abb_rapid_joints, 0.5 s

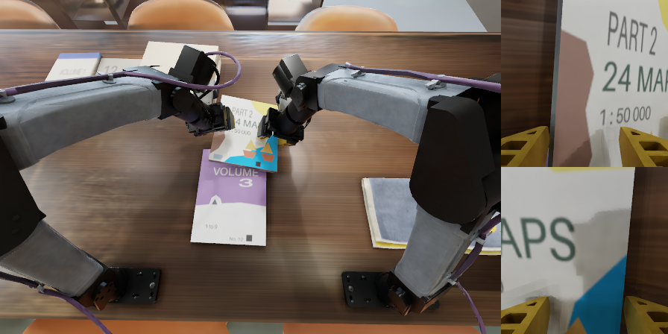R joints 28 122 89 -44 -16 36, 377 -54 34, 7 35 -93, -8 -93 -36, 46. L joints -27 109 77 -33 7 -33, 388 90 72, 32 -30 -90, 2 -95 32, 45. Camera 54 1 554, 41 1 -91, 1 -100 0
T_ROB_R: MoveAbsJ [28.3,121.5,89.4,-43.8,-15.9,35.8], vmax, fine, tool0;
T_ROB_R: g_MoveTo 46.4;
T_ROB_L: MoveAbsJ [-26.8,109.3,77.2,-33.3,7.0,-32.7], vmax, fine, tool0;
T_ROB_L: g_MoveTo 45.1;

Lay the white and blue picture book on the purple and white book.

T_ROB_R: MoveAbsJ [41.1,102.0,69.7,-29.8,-16.6,48.0], vmax, fine, tool0;
T_ROB_R: g_MoveTo 45.4;
T_ROB_L: MoveAbsJ [-32.1,88.6,58.7,-30.9,19.7,-38.9], vmax, fine, tool0;
T_ROB_L: g_MoveTo 45.0;
